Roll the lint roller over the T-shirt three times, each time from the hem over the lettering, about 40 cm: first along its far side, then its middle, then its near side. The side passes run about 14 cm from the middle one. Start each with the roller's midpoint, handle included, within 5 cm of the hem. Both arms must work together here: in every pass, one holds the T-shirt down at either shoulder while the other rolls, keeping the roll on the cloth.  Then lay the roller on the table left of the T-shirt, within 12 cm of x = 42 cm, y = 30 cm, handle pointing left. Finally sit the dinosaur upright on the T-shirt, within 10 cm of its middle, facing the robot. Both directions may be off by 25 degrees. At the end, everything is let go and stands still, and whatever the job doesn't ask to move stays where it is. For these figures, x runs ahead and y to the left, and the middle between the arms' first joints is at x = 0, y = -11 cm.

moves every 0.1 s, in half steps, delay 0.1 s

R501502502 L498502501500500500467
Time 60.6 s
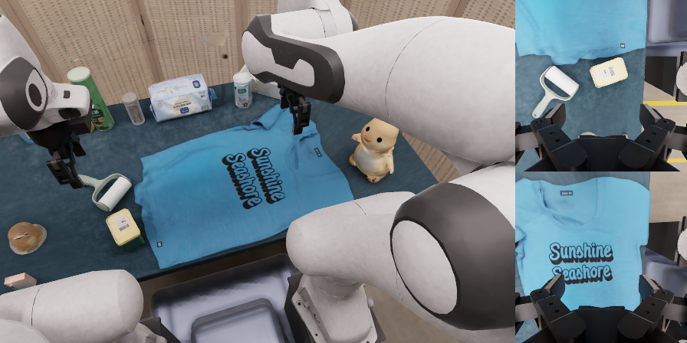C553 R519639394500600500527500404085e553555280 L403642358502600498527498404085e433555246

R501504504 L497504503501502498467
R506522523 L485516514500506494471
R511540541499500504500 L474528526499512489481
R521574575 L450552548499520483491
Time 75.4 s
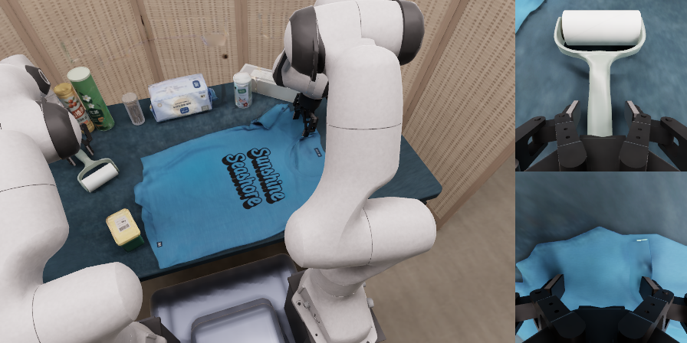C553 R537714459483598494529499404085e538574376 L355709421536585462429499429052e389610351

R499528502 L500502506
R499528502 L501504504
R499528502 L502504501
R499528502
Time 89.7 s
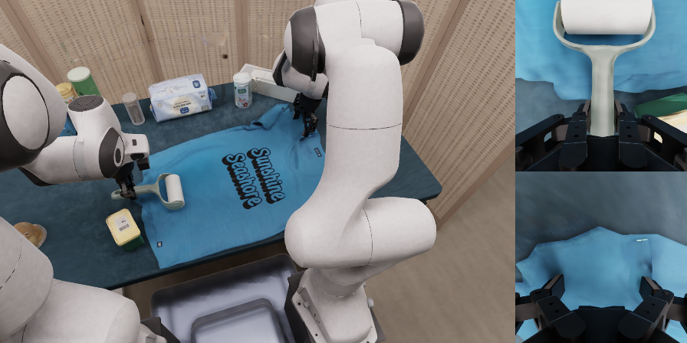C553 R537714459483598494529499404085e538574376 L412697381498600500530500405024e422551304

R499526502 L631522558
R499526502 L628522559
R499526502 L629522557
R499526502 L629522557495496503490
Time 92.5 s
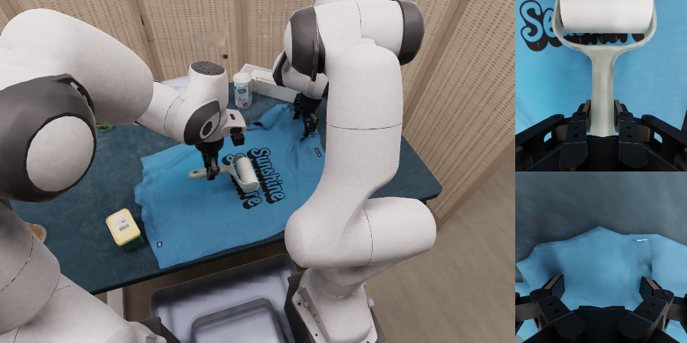C553 R537714459483598494529499404085e538574376 L462685386489599494532498405024e434551303

R499526502 L341484369501502511490
R499526502 L342484372501502511490
R499526502 L342482372501504511490
R499526502 L345484375501504511490
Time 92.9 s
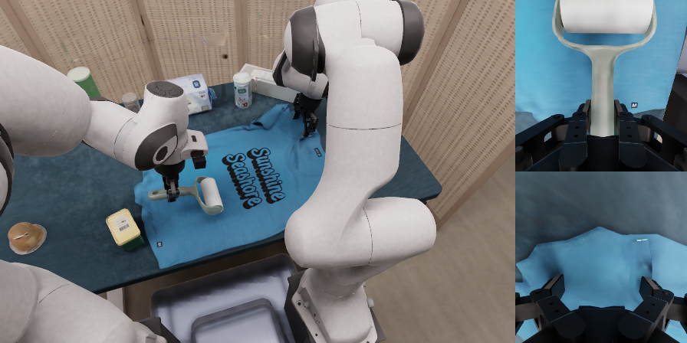C553 R537714459483598494529499404085e538574376 L438684368482598492532498405024e423547285

R499526502 L347484375501504511490
R499528502 L369496392502502509490
R499528502 L391510409502502507490
R499528502 L432524440
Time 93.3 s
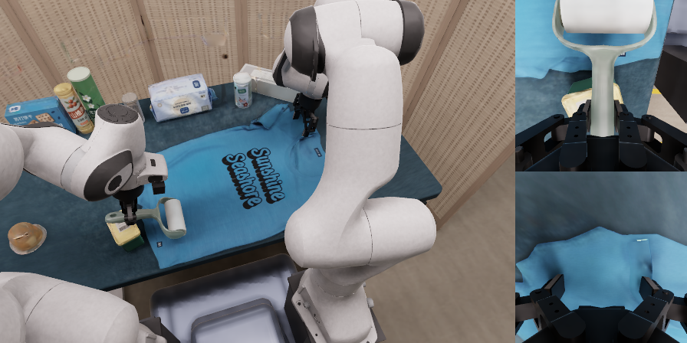C553 R537714459483598494529499404085e538574376 L416684351478597491532499405024e416548267

R499528502 L462536466
R499528502 L484530489
R499528502 L491524502
R499528502 L492516506
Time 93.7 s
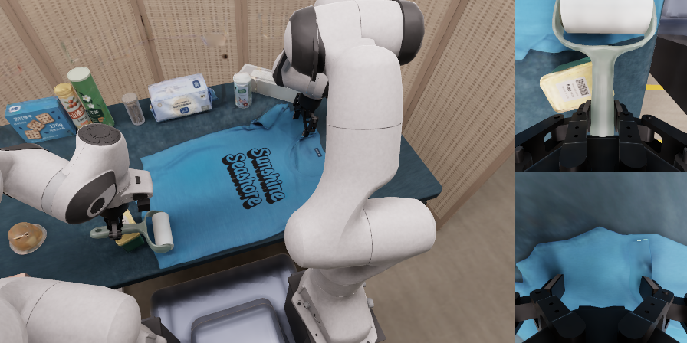C553 R537714459483598494529499404085e538574376 L410687344477597492531500405024e416549260

R499528502 L491512508
R499528502 L491508508
R499528502 L489508507
R499528502 L489506507
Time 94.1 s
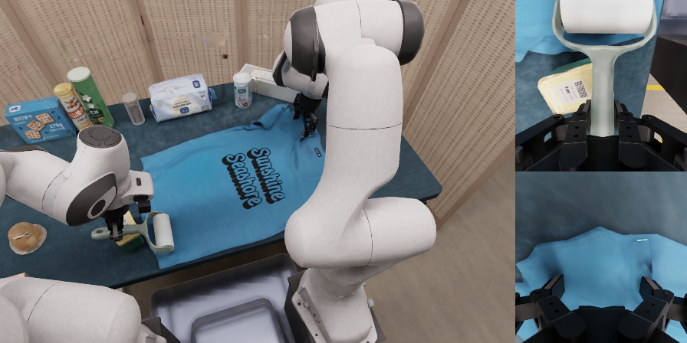C553 R537714459483598494529499404085e538574376 L411688344477597493531500405024e417549261

R499528502 L489506507
R499528502 L492506506
R499528502 L494504507
R499528502 L496500507
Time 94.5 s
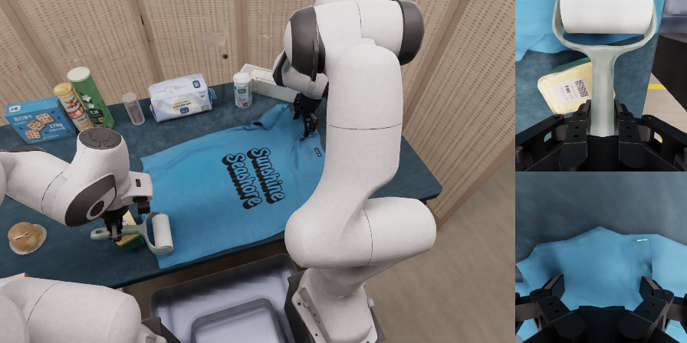C553 R537714459483598494529499404085e538574376 L410689344477597493530500405024e417549262

R499528502 L498498508
R499528502 L498496506
R499528502 L499496504
R499528502
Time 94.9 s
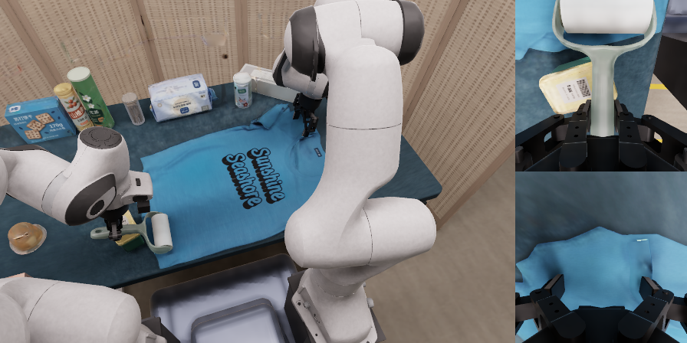C553 R537714459483598494529499404085e538574376 L409689345476597493531501405024e417549264

R499528502
R499528502
R499528502
R499528502 L502500499
R499528502 L502502499
R499528502 L504512499
R499528502 L508520500498500501490
R499528502 L522530504
R499528502 L535538510
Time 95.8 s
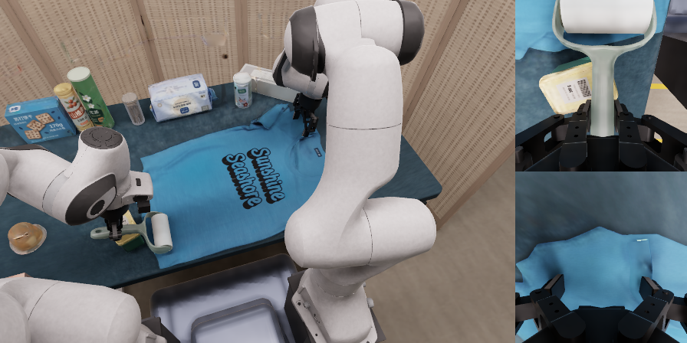C553 R537714459483598494529499404085e538574376 L409690345476597492531500405024e417548266

R499528502 L565534521498502501490
R499528502 L591528531
R499528502 L616524537
R499528502 L637524539
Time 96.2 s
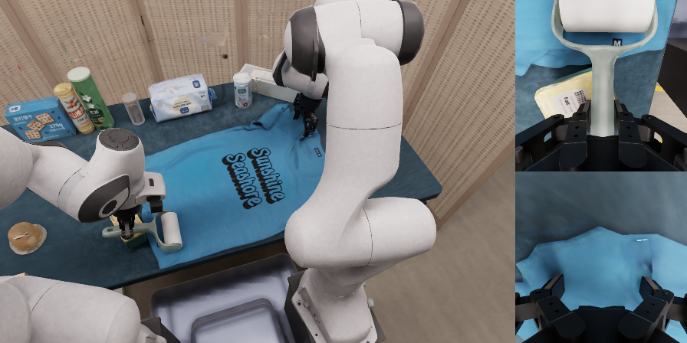C553 R537714459483598494529499404085e538574376 L415692348474596494530502405024e418547273

R499530502 L500500500500500500490
R499530502 L500500500500500500490
R499530502 L469498491
R499530502 L478498489
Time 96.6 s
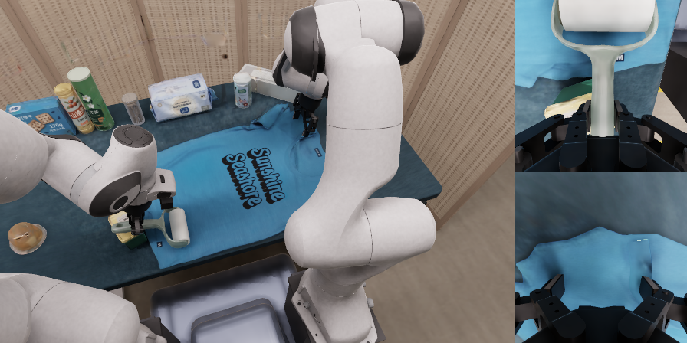C553 R537714459483598494529499404085e538574376 L419692351474596494530502405024e419547276

R499530502 L490496491
R499530502 L497496491
R499530502 L498496491
R499530502 L498496491
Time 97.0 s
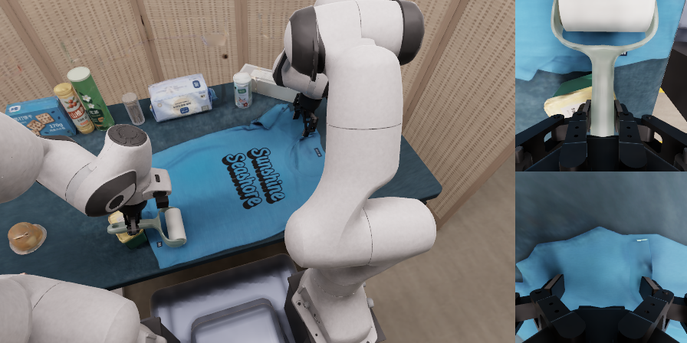C553 R537714459483598494529499404085e538574376 L417692350474596493532502405024e419547275

R499530502 L498494491500504500490
R499530502 L500492492499502502490
R499530502 L504480495495502509490
R499530502 L504472499492502519490
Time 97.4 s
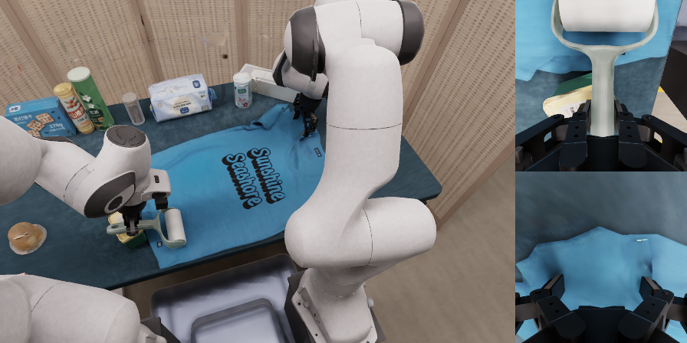C553 R537714459483598494529499404085e538574376 L417692349473596493531502405024e419547274

R499530502 L504466499491502524490
R499530502 L505462504490500528490
R499530502 L505462504490498528490
R499530502 L505466504491496529490
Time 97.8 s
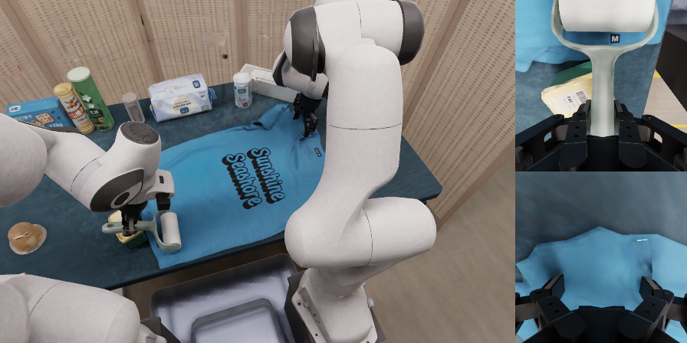C553 R537714459483598494529499404085e538574376 L416688348464593489528500404024e420547272

R499530502 L507474506493496523490
R499530502 L508482507495496517490
R499530502 L510490509497498512490
R499530502 L510496509498498508490
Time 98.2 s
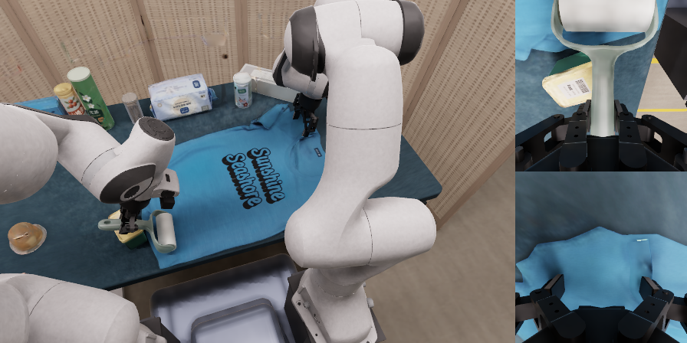C553 R537714459483598494529499404085e538574376 L415684347455588486528499404024e421547271

R499530502 L512498510498498506490
R499530502 L512500510498498506490
R499530502 L512500510500498506490
R499530502 L512500510
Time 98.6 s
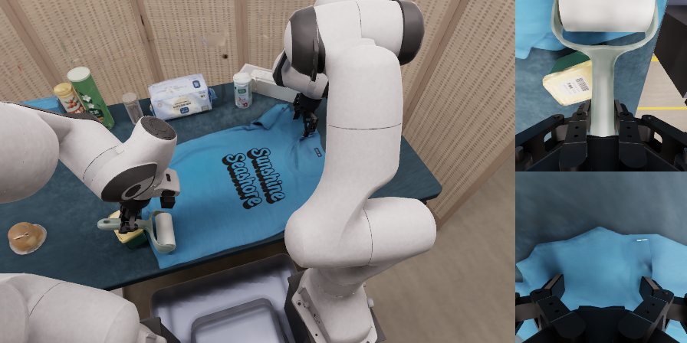C553 R537714459483598494529499404085e538574376 L415684347454588486529499404024e421547272

R499530502 L508502507
R499530502 L503504503
R499530502
R499530502
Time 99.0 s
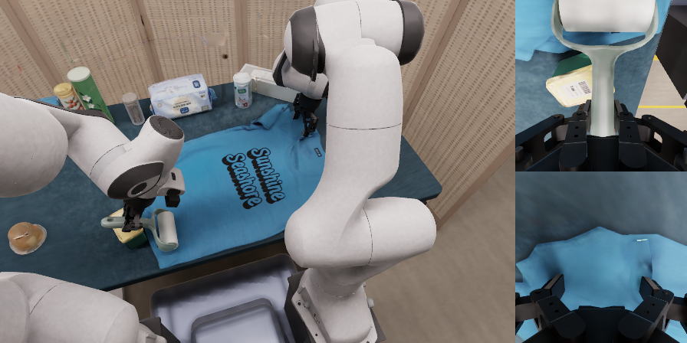C553 R537714459483598494529499404085e538574376 L417684348453587486529500404024e422547274

R499530502
R499532502
R499532502
R499532502
R499532502
R499532502
R499532502
R499532502
R499532502
R499532502
R499532502
R499532502
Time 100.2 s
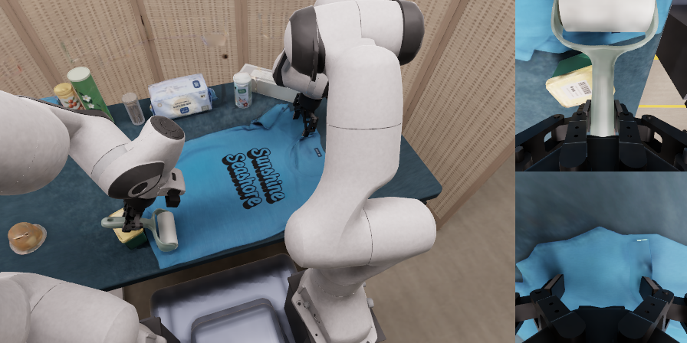C553 R537714459483598494529499404085e538574376 L416684348452587485529500404024e422547275

R499532502
R499532502
R499532502
R499532502
R499532502
R499532502
R499532502
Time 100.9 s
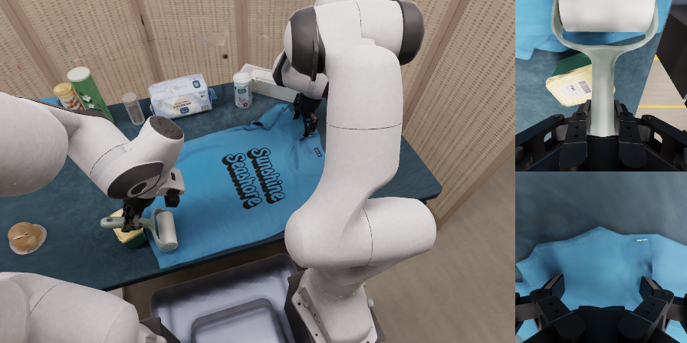C553 R537714459483598494529499404085e538574376 L416684348452587485530500404024e422547274

R499532502
R499532502
R499532502
R499532502
R499532502 L501502502
R499532502 L502510501
R499532502 L502518501
R499532502 L510528503498498499490
R499532502 L515538506
R499532502 L539538516
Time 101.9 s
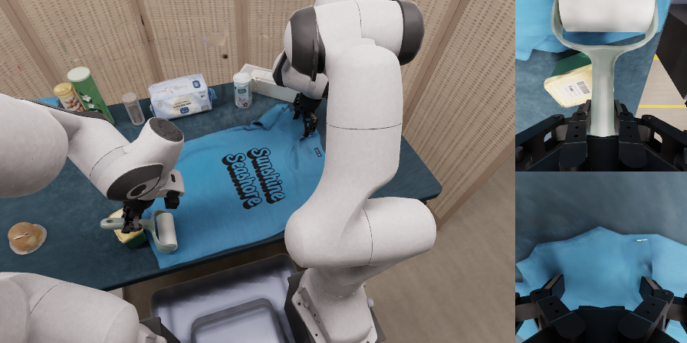C553 R537714459483598494529499404085e538574376 L416685348452587486529500404024e422547275

R499532502 L562538523
R499532502 L592530536500496500490
R499532502 L617528541499496498490
R499532502 L633528544500496494490
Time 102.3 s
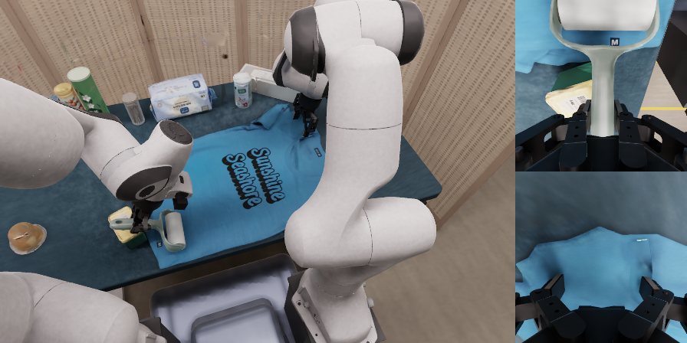C553 R537714459483598494529499404085e538574376 L422688350453587487528500404024e425547280

R499532502 L639530545500494492490
R499532502 L641530544498494491490
R499532502 L641530544498494491490
R499532502 L641532544499494489490
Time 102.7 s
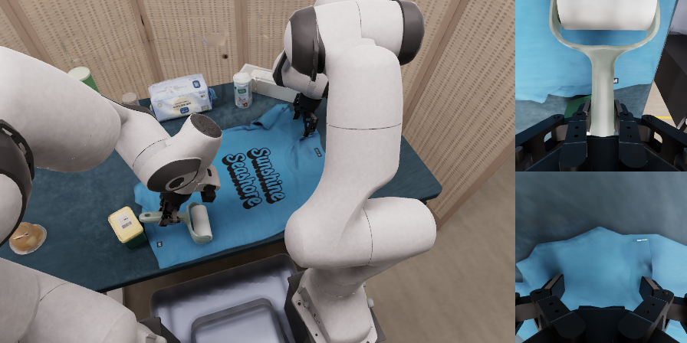C553 R537714459483598494529499404085e538574376 L439689356456589489527501404024e429548288

R499532502 L642532542499492489490
R499532502 L642534540499492489490
R499534502 L644534541499492489490
R499534502 L647536540499494489490
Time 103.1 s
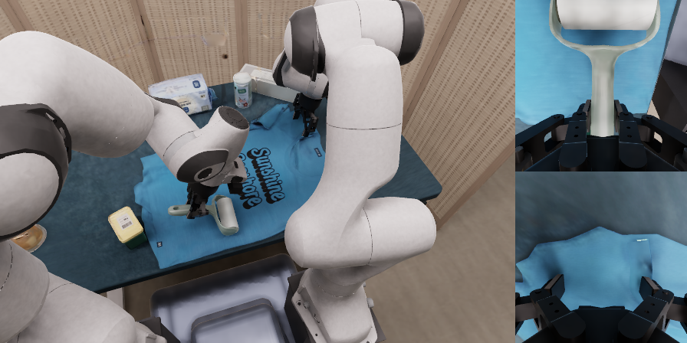C553 R537714459483598494529499404085e538574376 L456690362461591490527501404024e434549296

R499534502 L647536538499494489490
R499534502 L649538538497492489490
R499534502 L650538536497492489490
R499534502 L650540536497492489490
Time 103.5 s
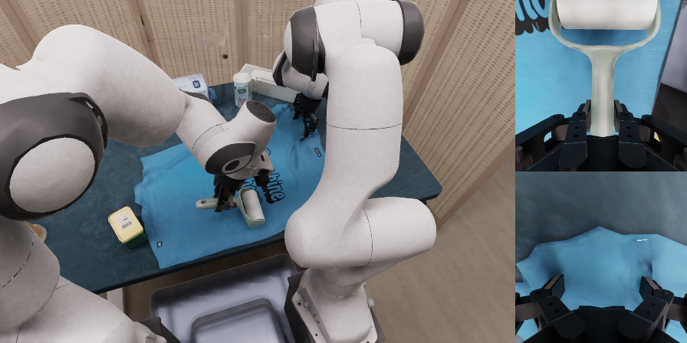C553 R537714459483598494529499404085e538574376 L474692368466594492527502404024e439552304

R499534502 L649540534497492489490
R499534502 L649540534497492489490
R499534502 L647540531497492489490
R499534502 L632538527497492491490
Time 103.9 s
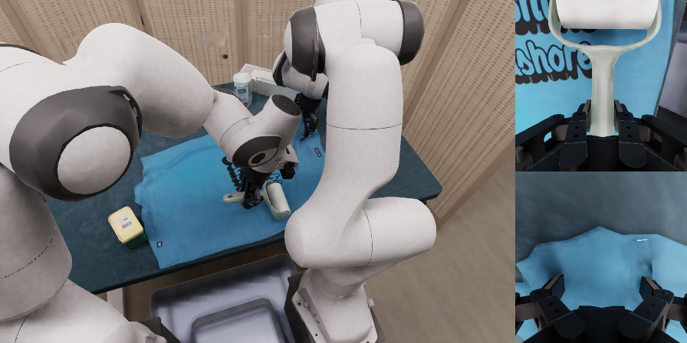C553 R537714459483598494529499404085e538574376 L491693374471596494527502404024e445557312

R499534502 L617536520496492493490
R499534502 L587534509495492494490
R499534502 L565530500492492498490
R499534502 L543526494492492500490
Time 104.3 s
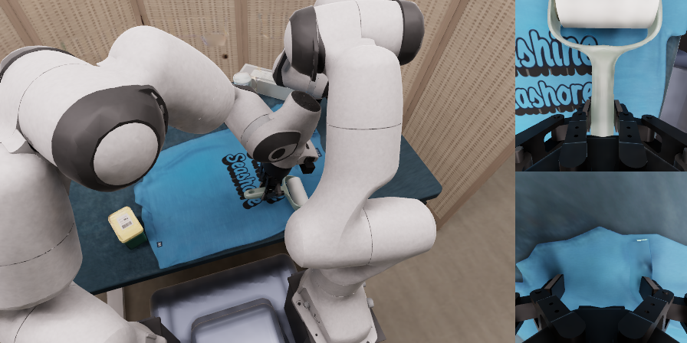C553 R537714459483598494529499404085e538574376 L504695379475597495527502404024e450561317

R499534502 L533524489492492500490
R499534502 L527522487494492500490
R499534502 L525522485493494502490
R499534502 L524522484493494502490
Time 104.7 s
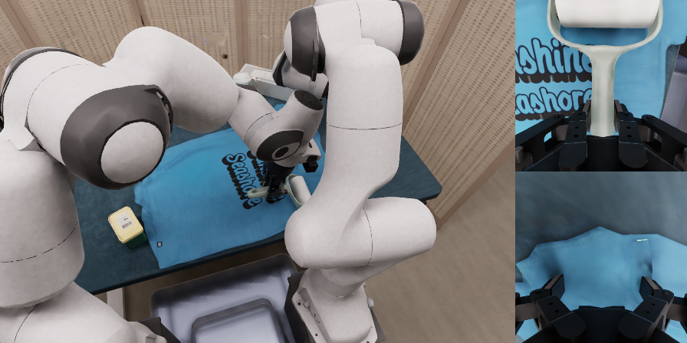C553 R537714459483598494529499404085e538574376 L506696379476597495527502404024e451562319

R499534502 L524522484493494502490
R499534502 L524522484494494500490
R499534502 L517518486496496501490
R499534502 L509512490
